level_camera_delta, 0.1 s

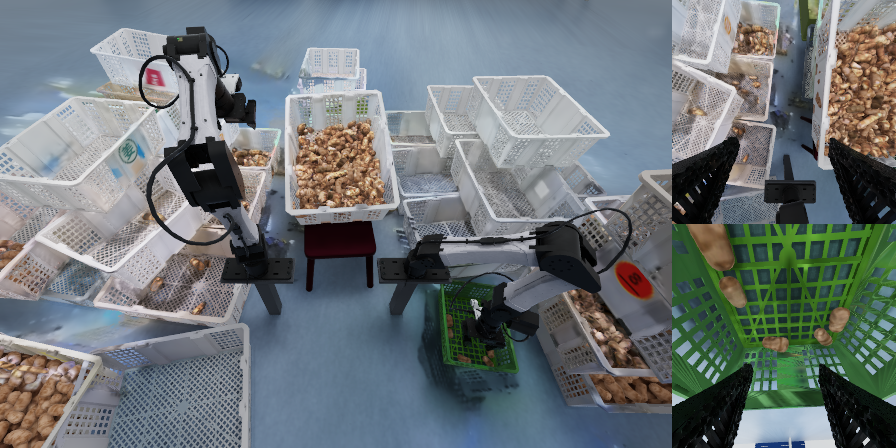R 463 944 251, -1 97 -26, 98 -4 -20, 69. L -270 419 680, 2 88 47, 100 -2 1, 94. Camera 1039, 1 78 62, 100 -1 0

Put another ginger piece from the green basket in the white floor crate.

R490516482495500504500 L500500500
